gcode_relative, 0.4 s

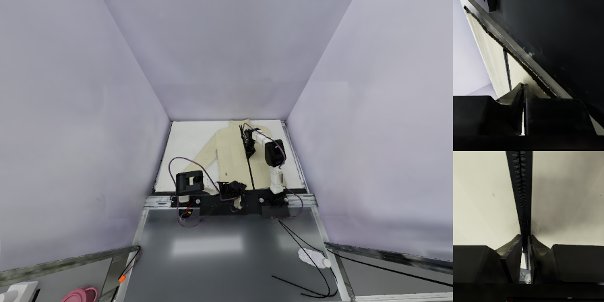R 342 -160 34, -9 9 -99, 7 -99 -10, 9. L 94 -114 26, 6 -79 -60, -11 60 -79, 0. Camera -153 16 959, 51 0 -86, -1 -100 -1

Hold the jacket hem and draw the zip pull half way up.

T1 G91 G1 X12.6 Y1.6 Z-0.5 A0.4 B-0.7 C-0.3 S0.0
T2 G91 G1 X0.0 Y-0.5 Z0.0
